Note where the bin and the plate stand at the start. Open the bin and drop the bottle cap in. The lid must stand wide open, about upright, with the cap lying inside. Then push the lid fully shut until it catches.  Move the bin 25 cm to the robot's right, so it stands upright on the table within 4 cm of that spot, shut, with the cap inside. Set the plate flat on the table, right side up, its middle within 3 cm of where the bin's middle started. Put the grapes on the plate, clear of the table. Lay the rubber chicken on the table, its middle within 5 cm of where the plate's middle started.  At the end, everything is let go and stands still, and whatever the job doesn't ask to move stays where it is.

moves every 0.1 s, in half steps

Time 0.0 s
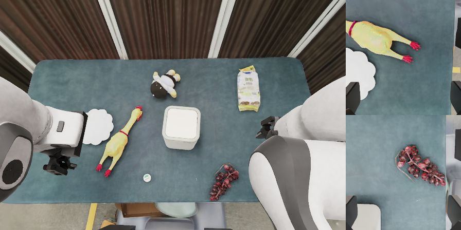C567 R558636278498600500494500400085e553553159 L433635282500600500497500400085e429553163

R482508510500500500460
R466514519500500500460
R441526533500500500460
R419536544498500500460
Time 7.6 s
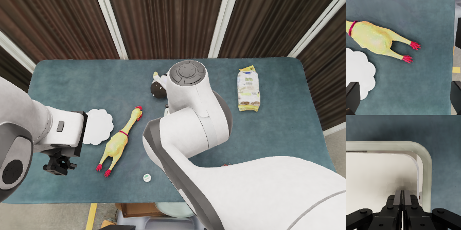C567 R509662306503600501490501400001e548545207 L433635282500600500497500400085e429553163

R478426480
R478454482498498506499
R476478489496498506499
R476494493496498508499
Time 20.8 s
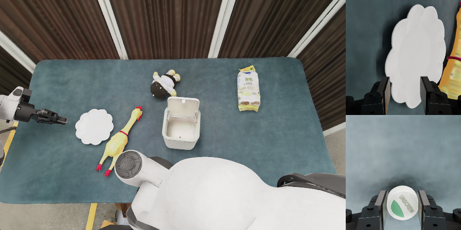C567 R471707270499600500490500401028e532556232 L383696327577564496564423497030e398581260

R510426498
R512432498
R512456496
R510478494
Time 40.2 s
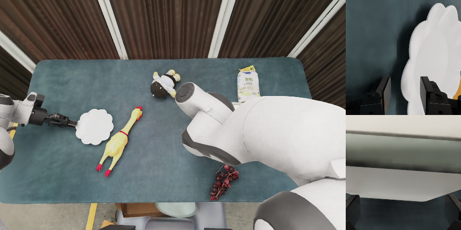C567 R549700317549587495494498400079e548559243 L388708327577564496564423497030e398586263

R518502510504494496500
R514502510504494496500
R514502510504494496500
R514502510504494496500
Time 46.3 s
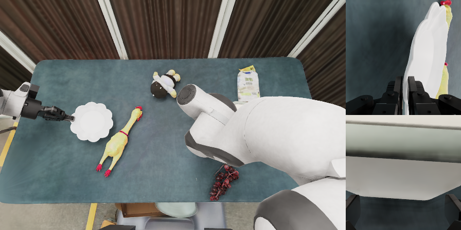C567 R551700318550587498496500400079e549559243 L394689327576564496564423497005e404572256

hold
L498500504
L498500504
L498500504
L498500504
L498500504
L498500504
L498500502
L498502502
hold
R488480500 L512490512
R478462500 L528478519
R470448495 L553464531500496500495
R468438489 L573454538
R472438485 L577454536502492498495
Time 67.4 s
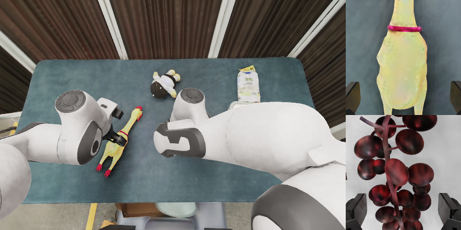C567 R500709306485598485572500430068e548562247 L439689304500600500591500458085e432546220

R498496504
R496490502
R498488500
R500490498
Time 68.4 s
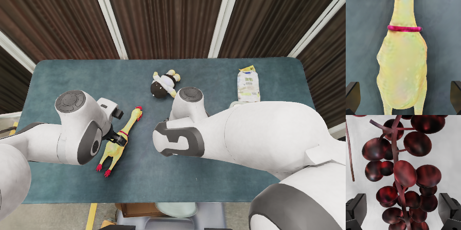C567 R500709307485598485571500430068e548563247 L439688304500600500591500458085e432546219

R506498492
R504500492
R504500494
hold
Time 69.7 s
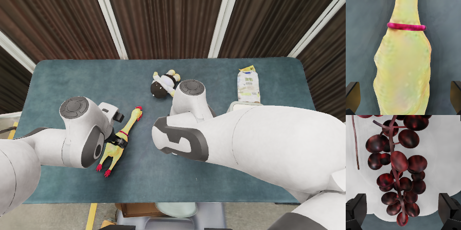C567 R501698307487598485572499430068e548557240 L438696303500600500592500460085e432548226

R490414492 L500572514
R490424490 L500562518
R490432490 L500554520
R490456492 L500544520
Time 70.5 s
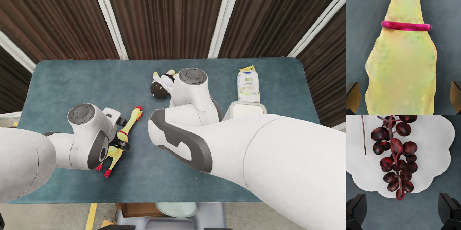C567 R502685306488598486571498429068e548552230 L438705302500600500592500460085e433552235

R486502496498498508500 L500522520
R488502500498498506500 L500522520500500500460
R492502502 L500520520500500500460
R494502502 L500520518500500500460
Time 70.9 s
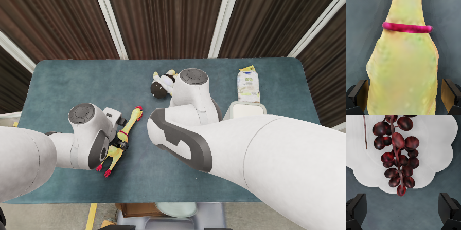C567 R501685306486598485571499430068e548552230 L438705303500600500592500460062e433552235

R496502504 L500520516500500500460
R496502504 L504520510500500500460
R498502504 L504518510500500500460
R498502504 L504516510500500500460
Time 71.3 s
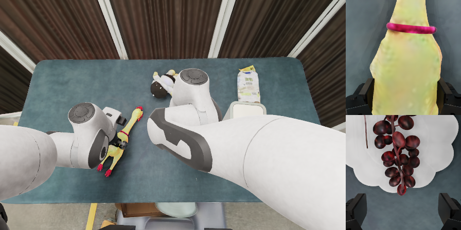C567 R500685306486598485571499430068e548552230 L438706304500600500592500461054e433552236

R498502504 L504516510500500500460
R496502504 L504516510
R496502504 L504516510
R496502504 L504516510
R498500504 L504516510
L504496510
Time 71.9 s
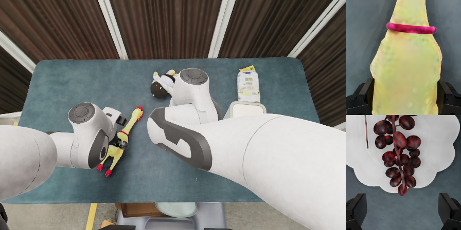C567 R500685306486598485571499430068e548552230 L438706304500600500592500461054e433552236

L504476510
L504458510
L504442510
L504434506
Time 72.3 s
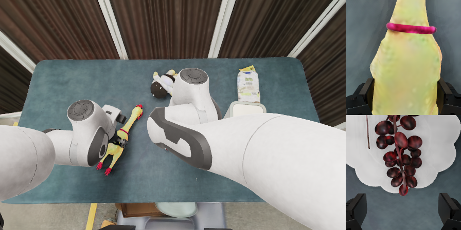C567 R500685306486598485571500430068e548552230 L438703305500600500592500461054e433552234

L502434498
L502442492
L502452490
L502460488
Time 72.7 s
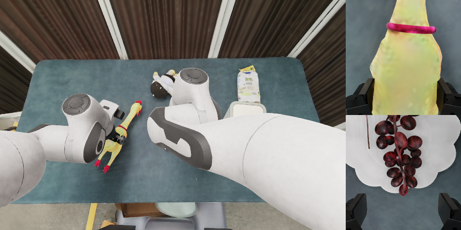C567 R500685306486598485571500430068e548552230 L438696307500600501592500461054e432549229

L502464486
L502466486
L502464486
L502466486
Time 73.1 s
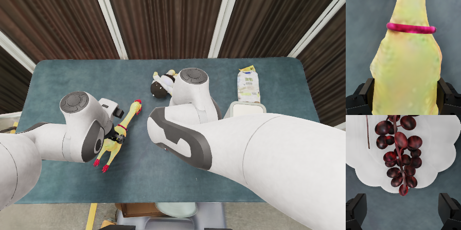C567 R500685306486598485571500430068e548552230 L438694307500600501592500461054e432548226

L502470486
L502476486
L502482486
L502484484
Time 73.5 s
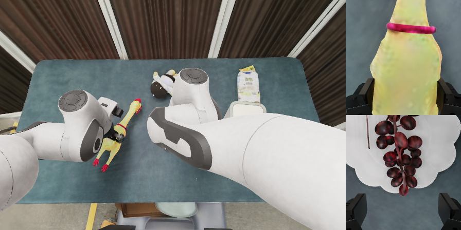C567 R500685306486598485571500430068e548552230 L438692307500600501592500461054e432548225

L502486484
L502486486
L502488490
L502492492
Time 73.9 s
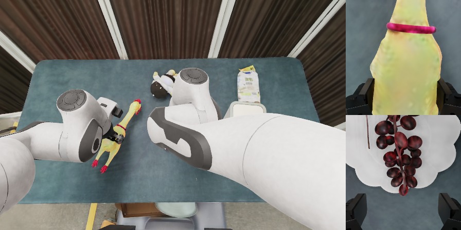C567 R500685306486598485571500430068e548552230 L438690305500600500592500461054e432547223

L502498496
hold
L500504500
L498504502
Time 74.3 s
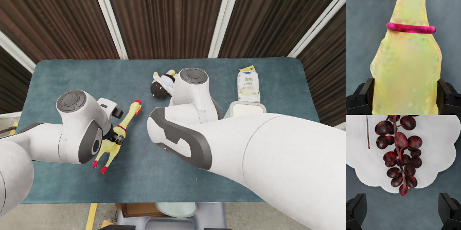C567 R500685306486598485571500430068e548552230 L439690304500600500592500460054e432547221

L498504504
L500504504
L500504504
L500504504
L500504504
L500504504
L500504504
L500504504
L500504504
L500504504
L500504504
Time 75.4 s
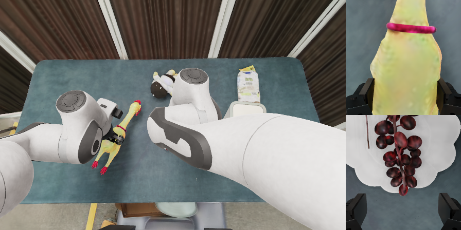C567 R500685306486598485571499430068e548552230 L438690304500600499592500461054e432547222

L500502504
L500500506
L500500506
L500500504
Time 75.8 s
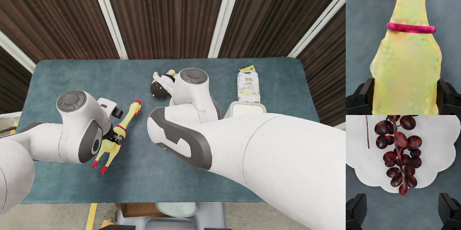C567 R500685306486598485571499430068e548552230 L438690305500600499592500461054e432547222

hold
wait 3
L482504508
L462508519
L439514531
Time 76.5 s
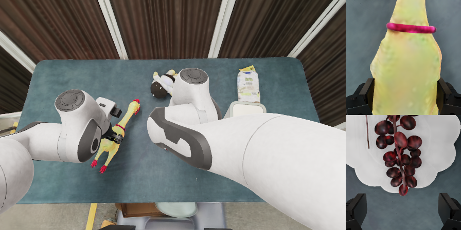C567 R500685306486598485571499430068e548552230 L436691306500600500592500461054e431547223

L421518540
L417520542
L415522546
L415524546
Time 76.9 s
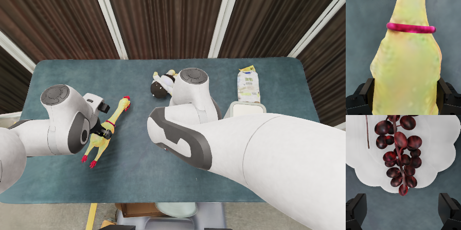C567 R500685306486598485571499430068e548552230 L424693312499600500592501462054e429549229

L417522548
L421530546
L425536544
L445546533
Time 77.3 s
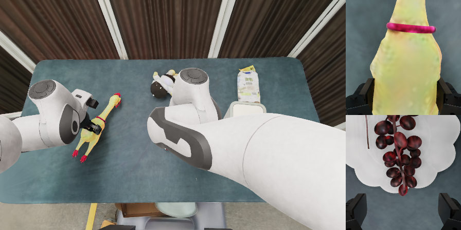C567 R500685306486598485571499430068e548552230 L412697317499600500592501462054e427553237

L461554525
L480550516
L492542510
L498530508
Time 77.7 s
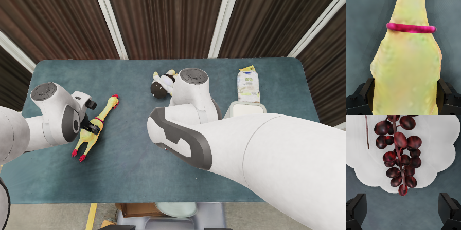C567 R500685306486598485571499430068e548552230 L409705319499600499592501462054e426557244

L500518506
L500512506
L500514506
L500514506
L500514506
L500514506502502498531
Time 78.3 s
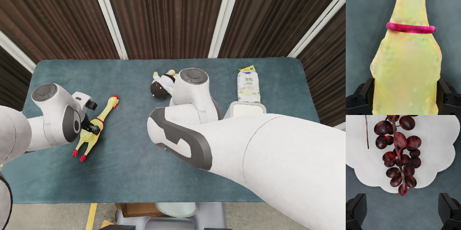C567 R500685306486598485571499430068e548552230 L409705319499600499592501461054e425558245

L500514506502502498531
L500514506502502498531
L500514506500502498524
L502508504500502498512
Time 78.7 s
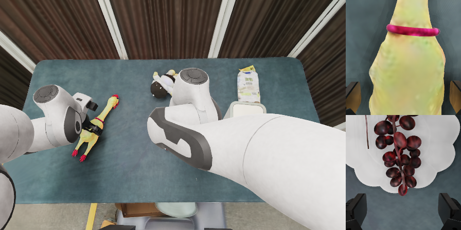C567 R500685306486598485571499430068e548552230 L408708320499600500592501461084e425559246

hold
L502492502
L500490500
L500490496
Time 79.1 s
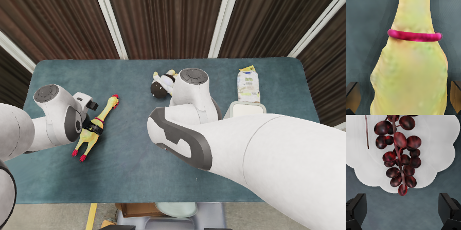C567 R500685306486598485571499430068e548552230 L408708321500600500592500461085e425559247

L502492496
L502492494
L502492494
L502492494
L502472494
L502452492
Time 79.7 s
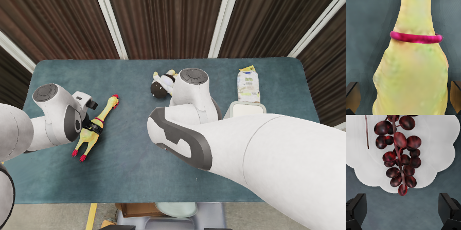C567 R500685306486598485571499430068e548552230 L408707321500600501592500461085e425558245

L502416490
L502384488
L500366486
L498358484
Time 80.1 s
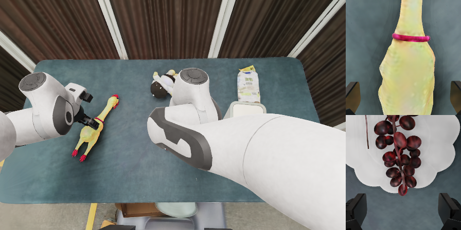C567 R500685306486598485571499430068e548552230 L409692322502600501592499461085e425553236

L496380480
L496408480
L496450480496498506500
L494484484496498506500
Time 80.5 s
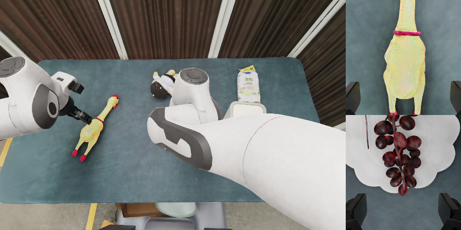C567 R500685306486598485571499430068e548552230 L409676322503600502591499459085e426548224

L494506486494498506500
L494514488494498506500
L494512490494498506500
L492510492494498506500
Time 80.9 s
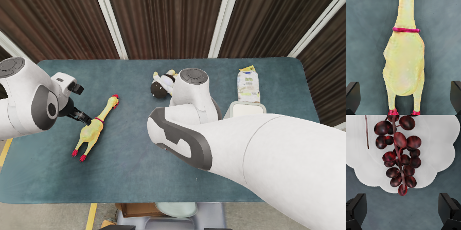C567 R500685306486598485571499430068e548552230 L409676320502600501591499459085e426548223

L494508494496498504500
L496508498
L498506500
L498506502
